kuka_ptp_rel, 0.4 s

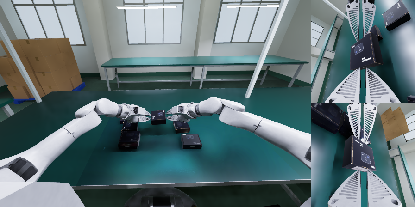R joints -51 -49 -47 -104 -11 -16 35, 421 -55 130, 62 54 -57, 69 -2 73, 17. L joints 60 40 29 -97 21 4 -47, 419 71 124, 58 -57 -58, -70 1 -72, 14. Base. Camera -239 24 599, 87 0 -50, -1 -100 -1

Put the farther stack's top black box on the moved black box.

R: PTP_REL {A1 -0.09, A2 -3.69, A3 1.67, A4 7.71, A5 2.87, A6 11.51, A7 0.13}
R: GRIP(18.4)
L: PTP_REL {A1 -2.57, A2 -6.35, A3 4.88, A4 -0.20, A5 4.94, A6 7.14, A7 0.77}
L: GRIP(14.2)
